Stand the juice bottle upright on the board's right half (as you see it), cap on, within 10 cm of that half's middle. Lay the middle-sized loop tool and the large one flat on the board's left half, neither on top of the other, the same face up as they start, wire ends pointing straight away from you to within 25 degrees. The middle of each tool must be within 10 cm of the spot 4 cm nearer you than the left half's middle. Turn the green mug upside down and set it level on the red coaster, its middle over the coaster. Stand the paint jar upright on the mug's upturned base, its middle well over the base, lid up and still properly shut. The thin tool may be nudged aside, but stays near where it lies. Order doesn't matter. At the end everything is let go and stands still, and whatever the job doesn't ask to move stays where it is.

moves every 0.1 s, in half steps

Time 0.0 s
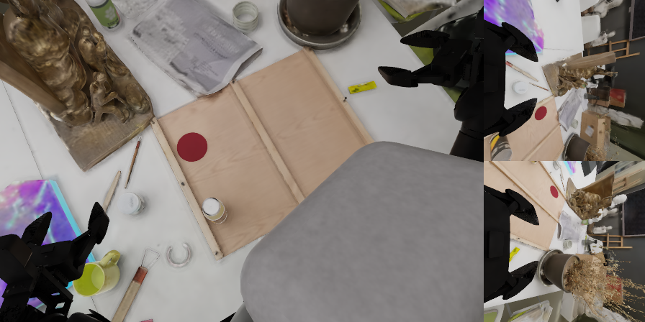C575 R579664355437556553564501577093e595659248 L409666269485558580598498520092e470657168

R486514497500492496500e510498494
R449552481497472487500e536492483
R408600451494450481500e561482469
R392632417489440481500e574474462
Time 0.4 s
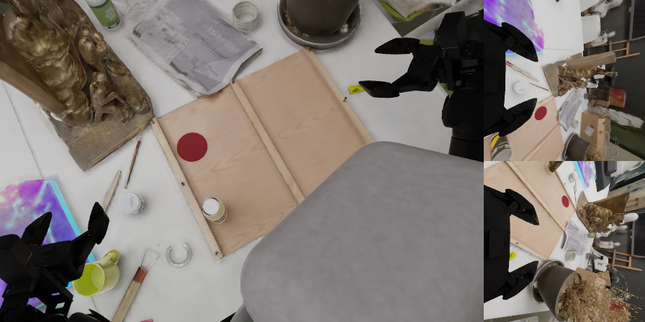C575 R569673352432561541548496587093e601657246 L409666269485558580598498520092e470657168

R404630399486446488500e568472465
R440594415487464495500e545480474
R479544458494486499500e520490488
R497512489
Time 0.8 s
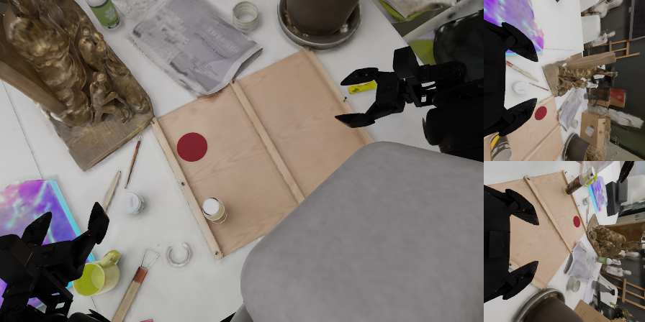C575 R555692337427566518523500597093e611653241 L409666269485558580598498520092e470657168

hold
hold
hold
R504490497
R508478497
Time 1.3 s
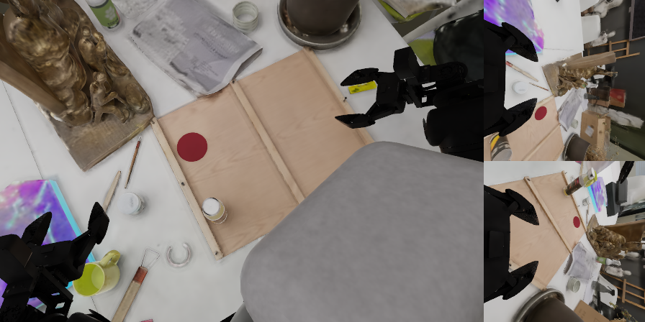C575 R555691336427566517523500597093e611653240 L409666269485558580598498520092e470657168

R512476499
R514476498e523488503
R514474498e528486503
R517474498
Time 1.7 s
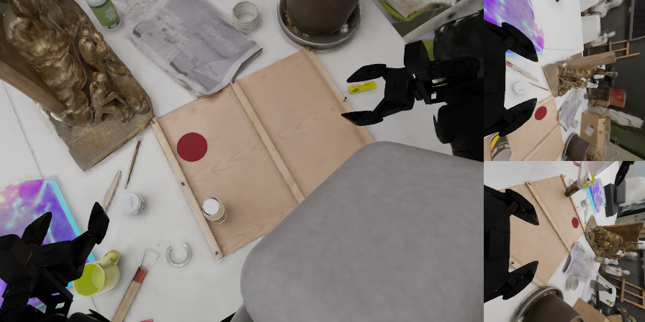C575 R558685336427566517523500597093e615651241 L409666269485558580598498520092e470657168

R514474498
R512478499
R513478500
R517478498498502499500
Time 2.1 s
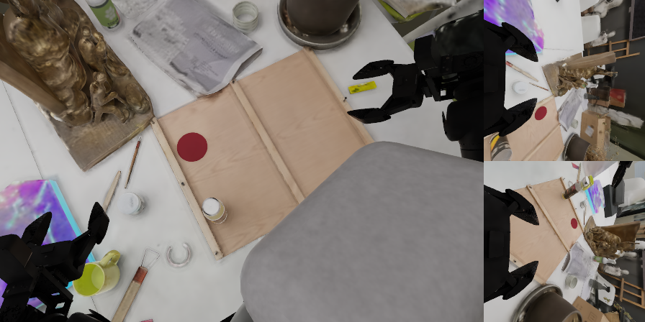C575 R560681336427566517523500597093e616650241 L409666269485558580598498520092e470657168

R521476499e521486499
R518474500501502498500e523486498
R522476500
R518480500500502500500
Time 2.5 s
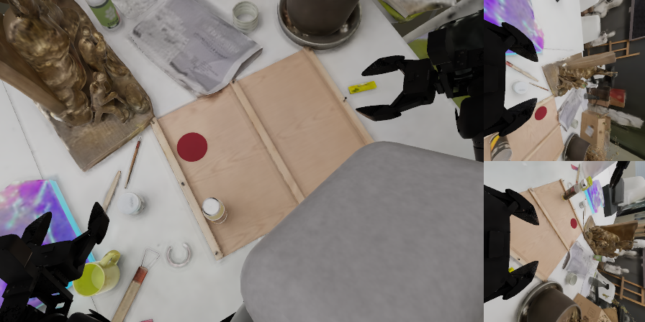C575 R564676335428567518524500597093e620648241 L409666269485558580598498520092e470657168

R522484500500504500500
R525486499
R529488501500504500500e521486490
R529488501500506500500e522484491
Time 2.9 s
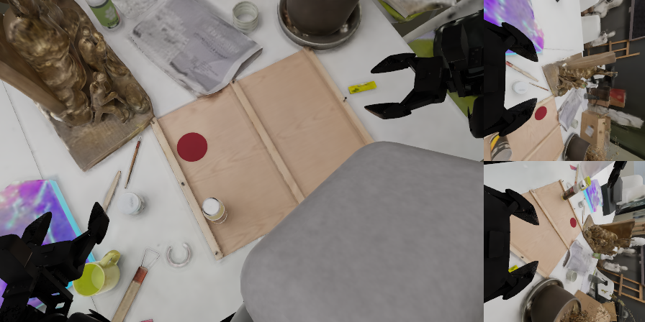C575 R567673335428566520526500597093e622646240 L409666269485558580598498520092e470657168

R533490501
R530490499500504500500
R524492501
R522502500500504500500
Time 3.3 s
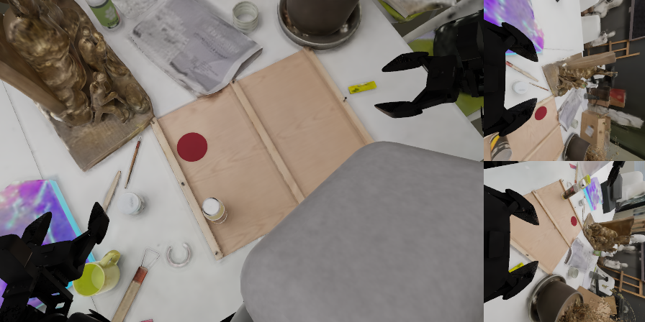C575 R573672335429567522529500596093e624645239 L409666269485558580598498520092e470657168

R525512499e512488486
R530516499500506500500e513488484
R531518500498506499500
R529516501498506499500
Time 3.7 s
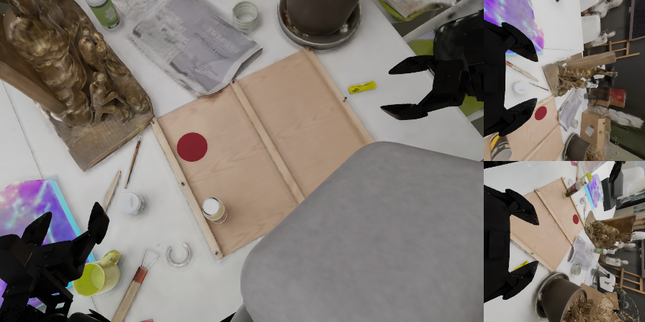C575 R578674336429567524531500595093e625643236 L409666269485558580598498520092e470657168

R527514500
R520520501500504500500
R515526501
R512528499500504500500
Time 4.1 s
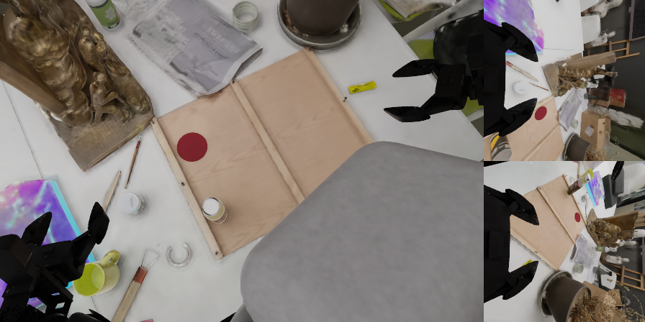C575 R582678336430567526534499594093e625643235 L409666269485558580598498520092e470657168

R510528498500506500500
R508526497
R508522497
R509520500498502499500
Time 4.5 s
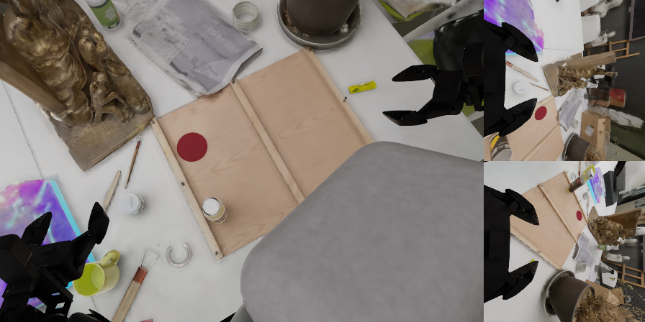C575 R583682336431567527536499593093e624644233 L409666269485558580598498520092e470657168

R507520499
R504518500500504500500
R504512500
R504510497
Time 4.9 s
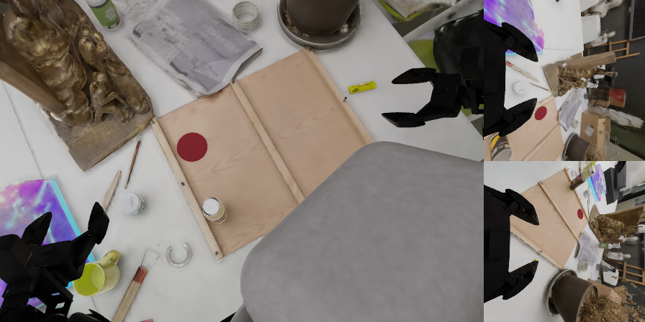C575 R584685336431567528538499593093e623644232 L409666269485558580598498520092e470657168

R504512500
R504514500
R503512499
R503510499
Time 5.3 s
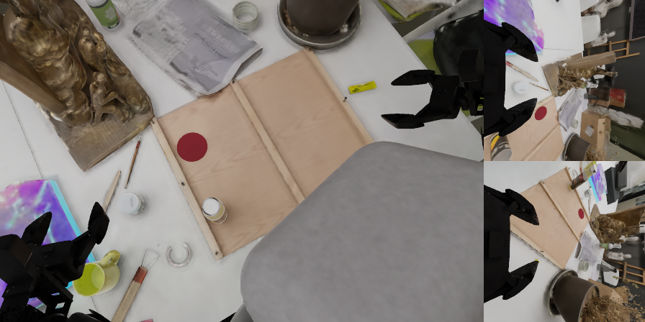C575 R585687336431567528538499593093e623645232 L409666269485558580598498520092e470657168

R503512499497502501500
R503512499
R502510501
R504510502500502500500
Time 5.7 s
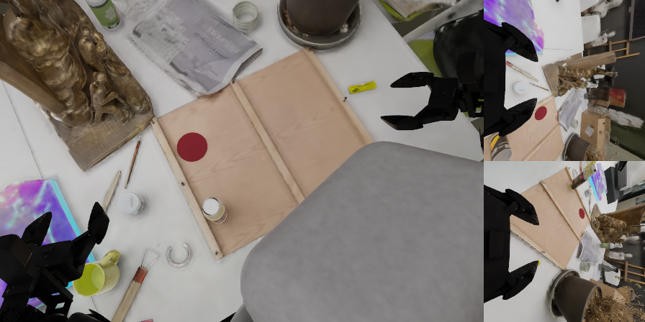C575 R585689336431567528538501592093e623645232 L409666269485558580598498520092e470657168

R504510502
R502510501e505494496
R502510501500502500500e506494496
R503512499
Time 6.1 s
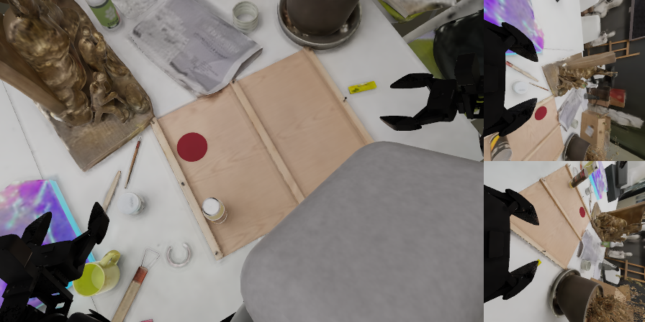C575 R586691336432567529540500592093e623644231 L409666269485558580598498520092e470657168

R501508498
hold
hold
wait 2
R505490498
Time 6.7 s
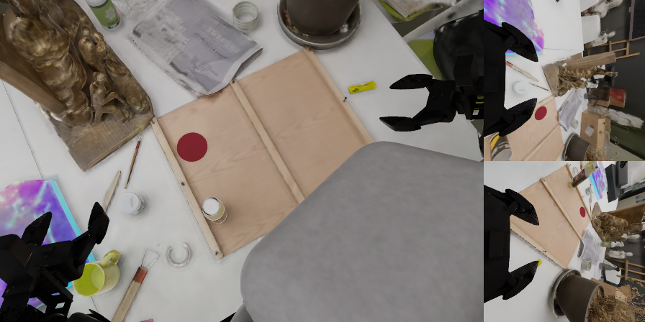C575 R586692336432567529540501592093e623644231 L409666269485558580598498520092e470657168

R509480496
R513472496
R513470496
R513470496
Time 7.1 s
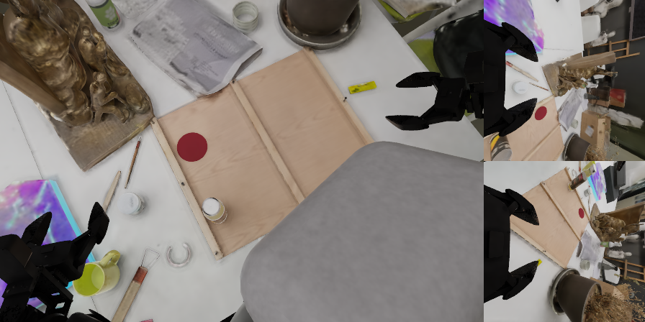C575 R588687335432567529540501592093e624643231 L409666269485558580598498520092e470657168

R513470496
R513472497
R513472497
R513472496
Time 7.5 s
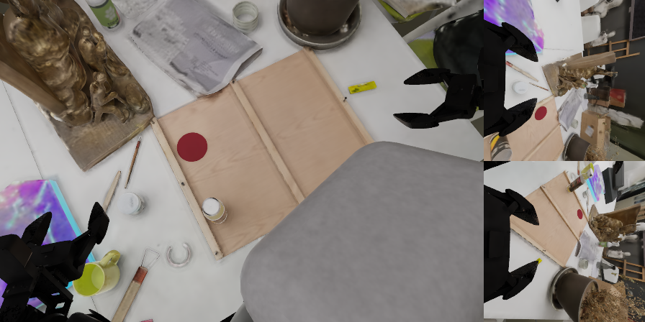C575 R590681334431567529540501592093e626642230 L409666269485558580598498520092e470657168

R513470496
R508482497
R504492500
hold
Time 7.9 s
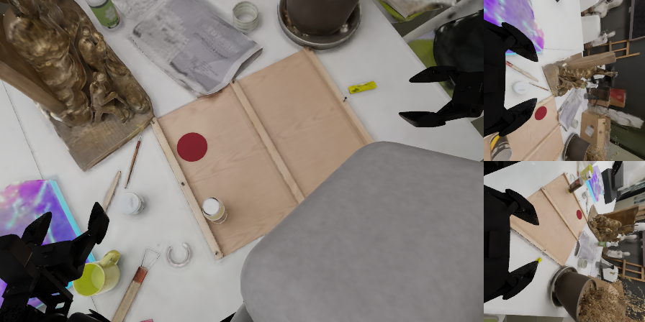C575 R591678333432567529540500592093e625642229 L409666269485558580598498520092e470657168

hold
R530508502504508500500e480514492
R590538495507522499500e435544478
R619580469500532500500e397562476
R585580458494528504500e408550486
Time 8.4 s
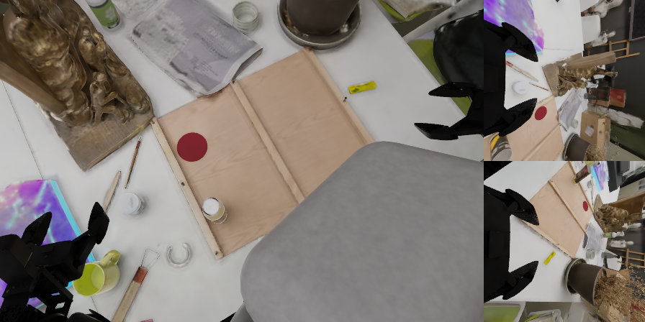C575 R606687330437568538550498587093e615648226 L409666269485558580598498520092e470657168

R531538480497514505500e454522497
R506504501
R501496503
hold
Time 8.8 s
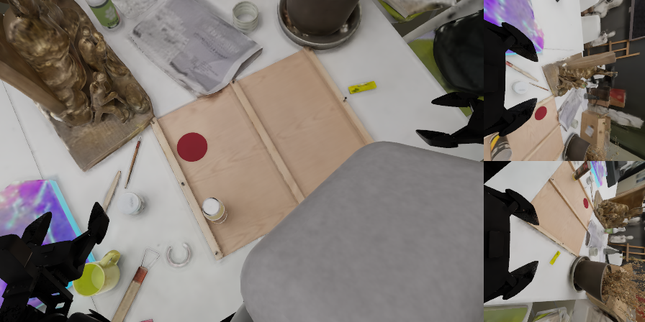C575 R610692327438567541555500584093e609651225 L409666269485558580598498520092e470657168

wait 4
R473502535e501506521
R416506605501500503500e504514567
R371504650e505516604
R389500616501496498500e502510589
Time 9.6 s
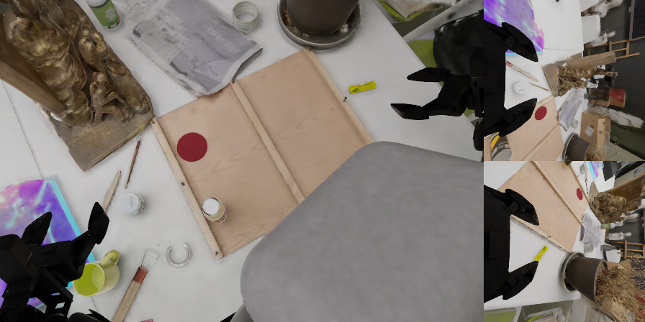C575 R597693345438566542557501582093e610653237 L409666269485558580598498520092e470657168

R446500549e500504543
R486500511
hold
hold
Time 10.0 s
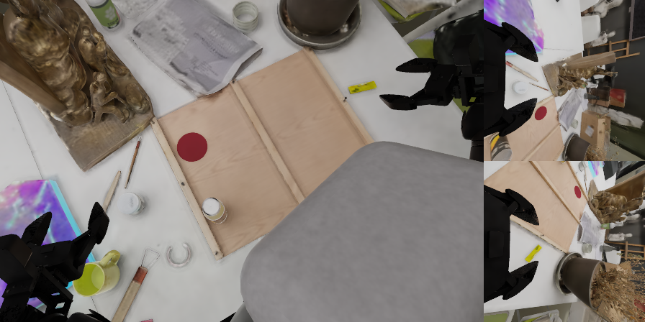C575 R590693351438567541556500583093e610654242 L409666269485558580598498520092e470657168

hold
R508510506
R517518511
R519520512
R512512508
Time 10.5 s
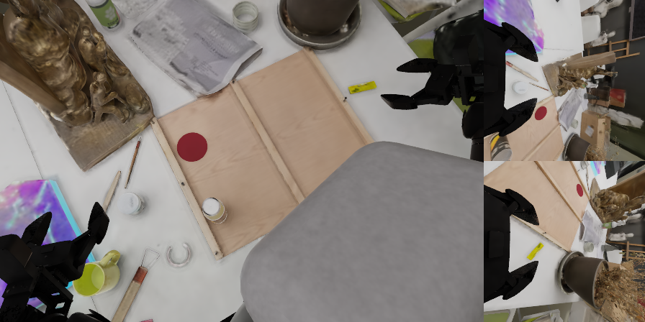C575 R593696353438567541555500583093e611653244 L409666269485558580598498520092e470657168

R497510510e515492506
R487514511e515492506
R484524505
R481526506
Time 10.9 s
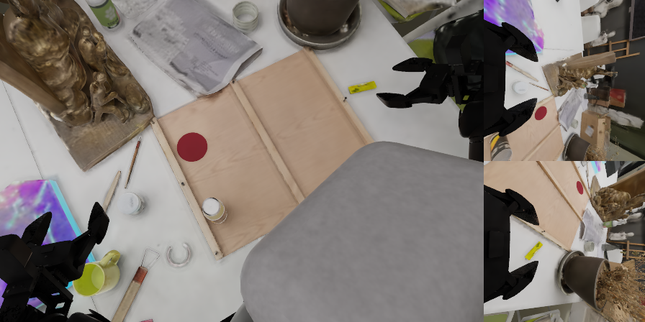C575 R591699356438567542556500583093e612653245 L409666269485558580598498520092e470657168

R480522512
R478520511
R481520511
R488514505e508496506
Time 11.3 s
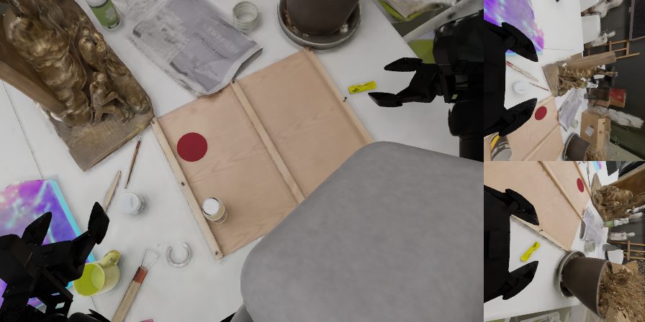C575 R587702358438567542556500583093e611653247 L409666269485558580598498520092e470657168

R495506502500498500460e511494501
R500504496498498499460
R500504496498500499460
R500504496500500500460
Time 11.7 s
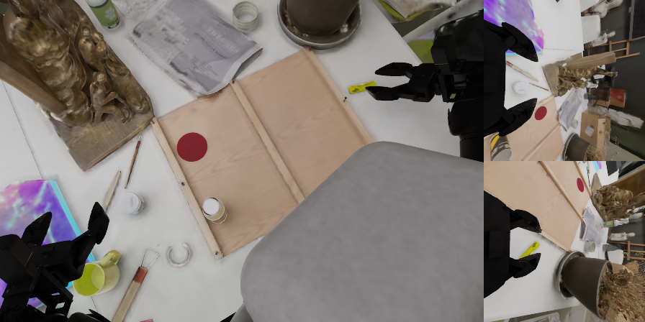C575 R587702358438567541555499583051e612653247 L409666269485558580598498520092e470657168

R499502497500500500474
R501502498497500501485
R503500499500500500494
R500500500
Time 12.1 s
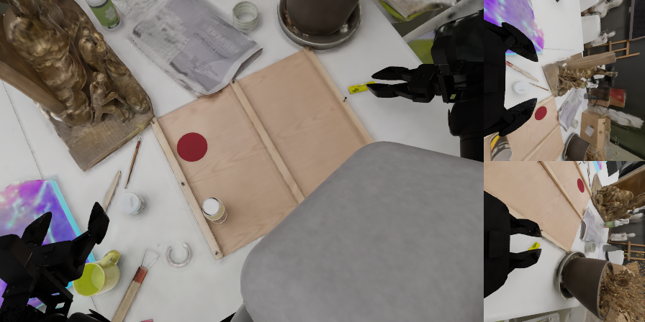C575 R587703358438567541555500583031e612653247 L409666269485558580598498520092e470657168

hold
hold
hold
R500488500
R500476500
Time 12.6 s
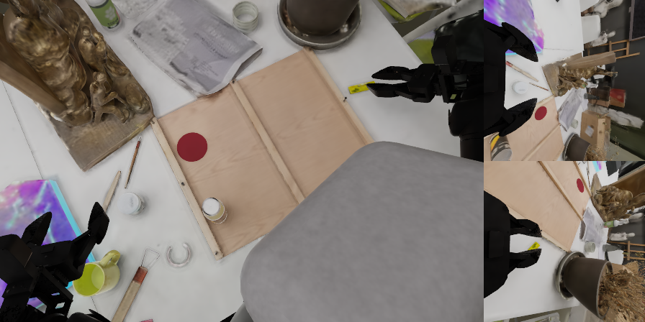C575 R587702358438567541555500583030e612653247 L409666269485558580598498520092e470657168

R500468500
R502468501
R502470501
R500470500
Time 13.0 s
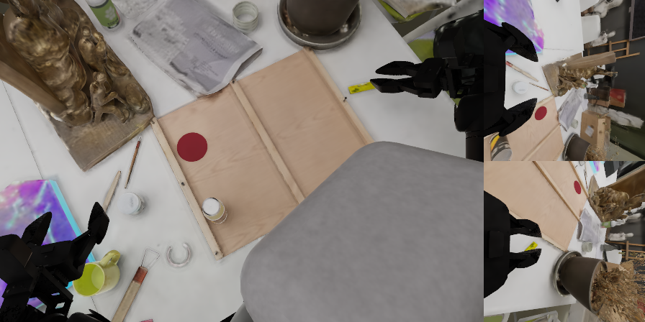C575 R587696358438567541555500583030e613652247 L409666269485558580598498520092e470657168

R500470500
R500470500e517490502
R502482501e515492501
R502496501
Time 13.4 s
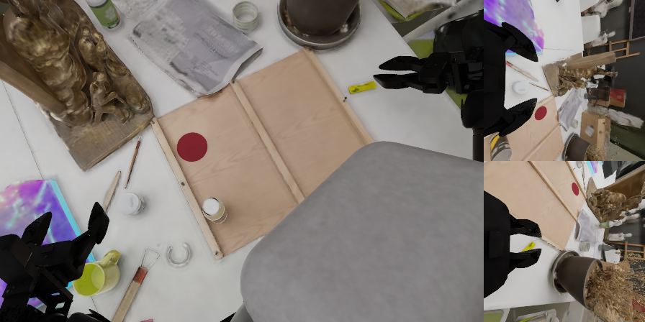C575 R587691358438567541555499583030e615651247 L409666269485558580598498520092e470657168

hold
hold
hold
R500502500498500499540
R500502500498500499540
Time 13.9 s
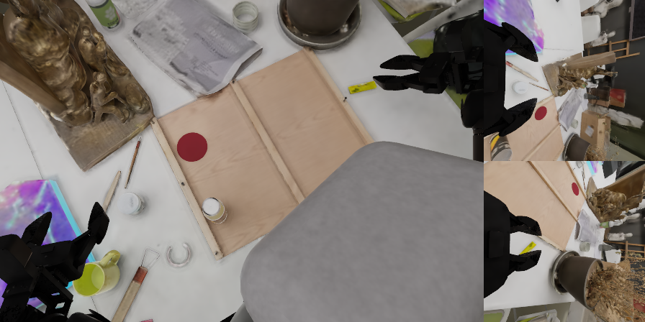C575 R587691358438567541555500583039e615651247 L409666269485558580598498520092e470657168

R500500500500500500540
R500500500500500500535
R500500500500500500523
R500500500500500500513
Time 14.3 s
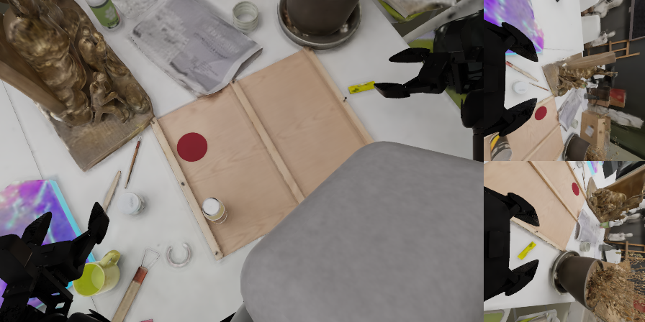C575 R587691358438567541555500583090e615651247 L409666269485558580598498520092e470657168

R500500500500500500505
hold
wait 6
R488502496500498500500e498500499
R457510487500490500500e496502500
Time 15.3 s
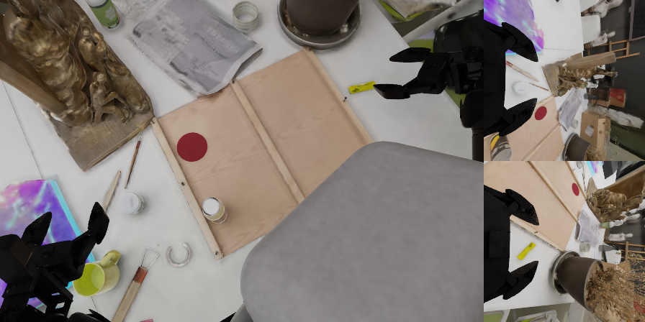C575 R586691358438567541555500584093e615651247 L409666269485558580598498520092e470657168

R414522471498478499500e491504500
R375532454497468501500e489506499
R342534432497460501500e486508497
R320534409498454504500e482510495
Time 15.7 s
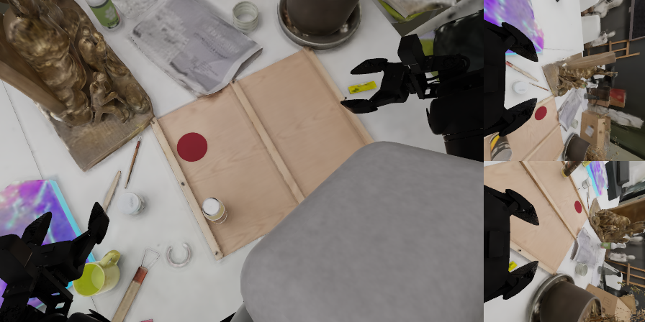C575 R558697347430567523532501595093e612652247 L409666269485558580598498520092e470657168

R304530383499448506500e480510492
R303524358498446508500e480510490
R307512338499446511500e480510487
R321500323498446512500e480510485
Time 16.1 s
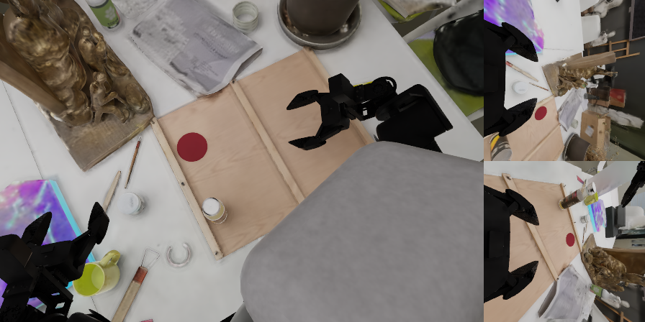C575 R523701322423564499500502600093e609654245 L409666269485558580598498520092e470657168

R342488313496448516500e480508485
R366478319498454517500e483506485
R392474334499460515500e488504485
R418472354497466514500e490504488
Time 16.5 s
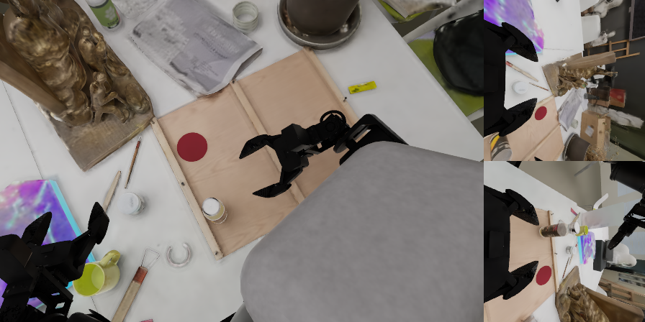C575 R493697283422554469464501593093e605656242 L409666269485558580598498520092e470657168

R445476388496476512500e492502489
R469484434499486506500e496502494
R489492474501494503500e499500497
R497496492
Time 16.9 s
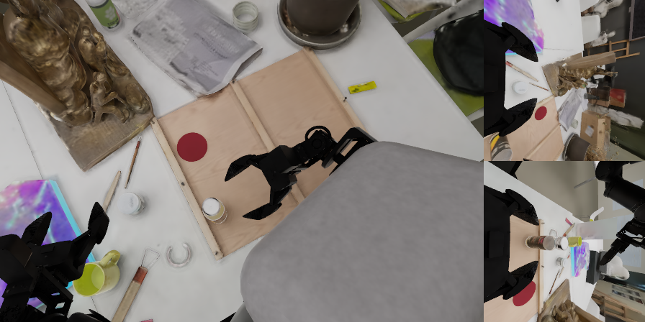C575 R488694271423550461455500589093e604656241 L409666269485558580598498520092e470657168

hold
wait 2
R492506494
R481512488
R476514485
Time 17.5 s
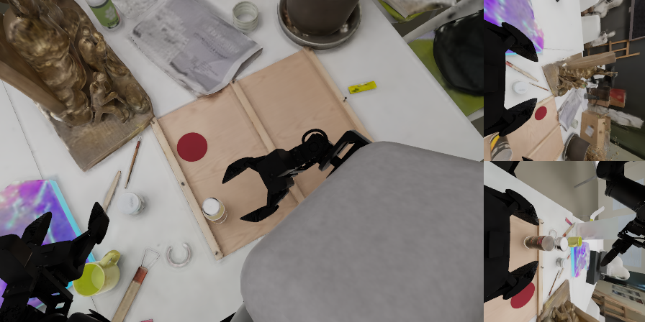C575 R485695270423550462455500589093e603656241 L409666269485558580598498520092e470657168

R482508491
R484508492e502500517
R480512492e501500521
R480516487
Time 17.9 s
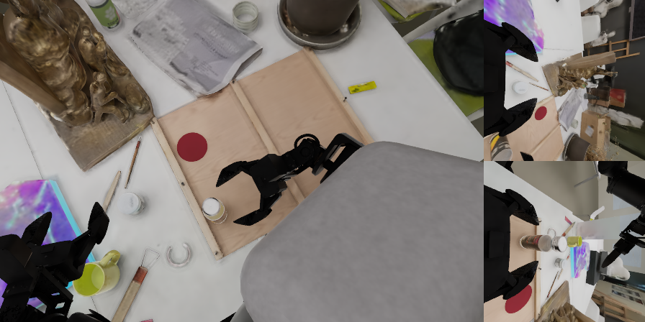C575 R482698268422550462455499590093e602657243 L409666269485558580598498520092e470657168

R478516486
R477514488
R476514490
R476514490e494502520
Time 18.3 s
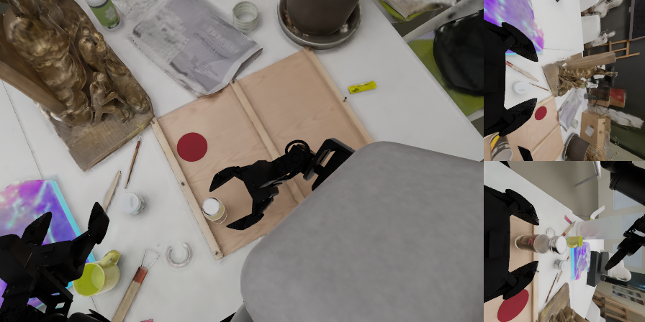C575 R477701265422550462456500590093e599658243 L409666269485558580598498520092e470657168

R486508493e502500523
R497504496498500499460
R500502500498500499460
R499502502500500500460
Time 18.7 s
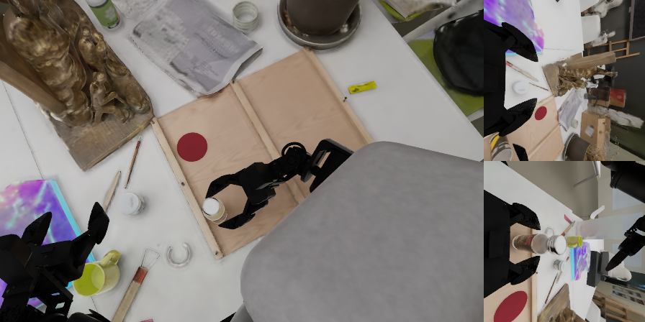C575 R476701265422550461455500590063e599658245 L409666269485558580598498520092e470657168

R499500502500500500460
R500500500500500500475
R500500500500500500479
R500500500500500500479
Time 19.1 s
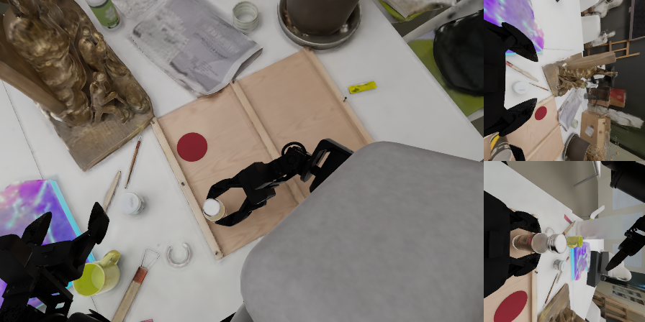C575 R476701265422550461455500590052e599658246 L409666269485558580598498520092e470657168

R500500500500500500479
R500488500
R500476500
R498468499
R500468500
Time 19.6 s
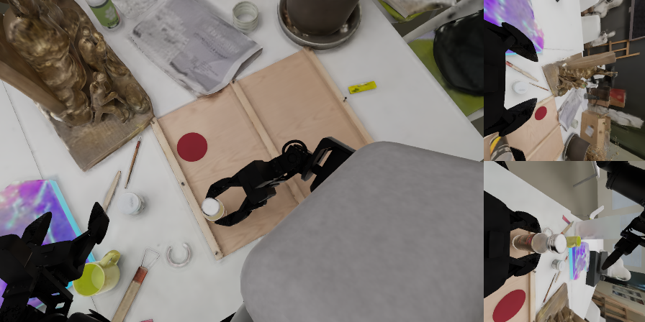C575 R476697265423550461456500590052e600658246 L409666269485558580598498520092e470657168

R500468500e509496514
R499468502e510496516
R499468502
R498466499
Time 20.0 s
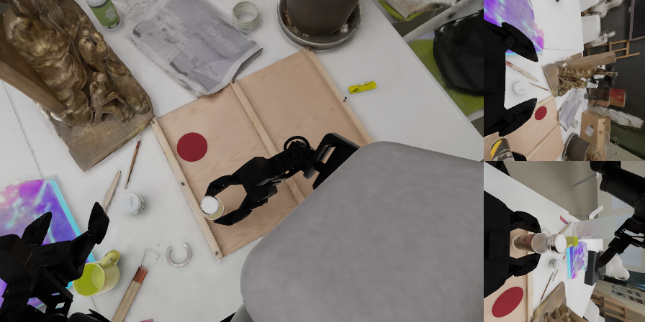C575 R476691265423550461456501590052e601657248 L409666269485558580598498520092e470657168

R498480499
R499492502
hold
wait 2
R503498513499504502490e504500497
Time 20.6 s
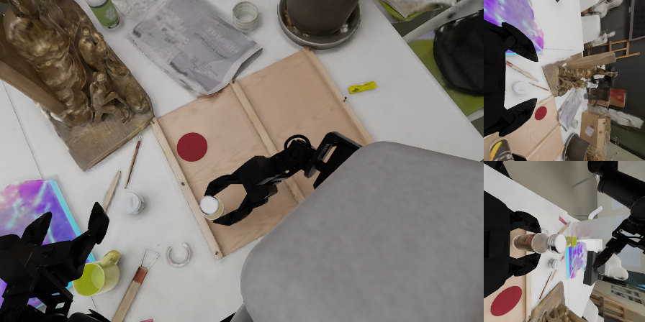C575 R476689265422550462456500590052e601657247 L409666269485558580598498520092e470657168

R508496542496518503490e513496489
R523498586494538504490e524492476
R546500625493552505490e536486465
R575506656494564504490e544482458
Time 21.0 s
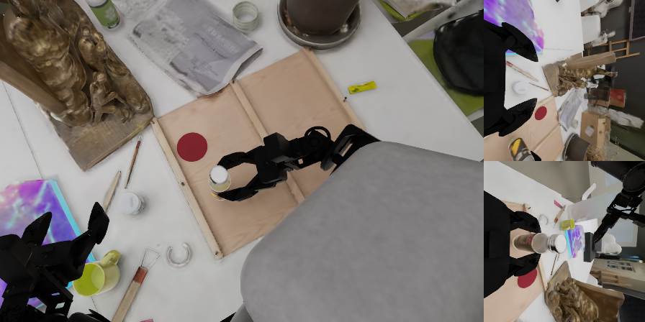C575 R480688281414546479478503598052e605656244 L409666269485558580598498520092e470657168

R608510675495572502490e552476452
R645512678495576497490e555470450
R675514671498576495490e555464450
R690508652502572492490e552460451
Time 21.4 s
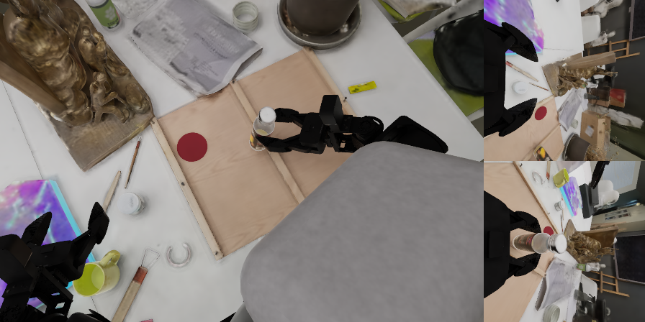C575 R511690322417546532538505592052e616649234 L409666269485558580598498520092e470657168

R690504625501564489490e547460457
R671496595503552490490e538464466
R637492566505540491490e530470473
R585494535503524495490e518480482
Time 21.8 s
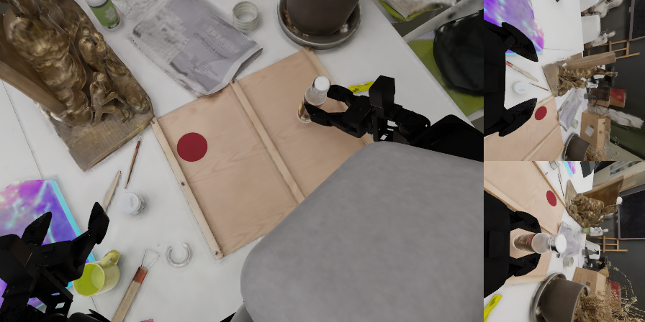C575 R542690340436550558567501574052e623643227 L409666269485558580598498520092e470657168

R532496512501508498490e508492493
R508498502
hold
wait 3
R500510500
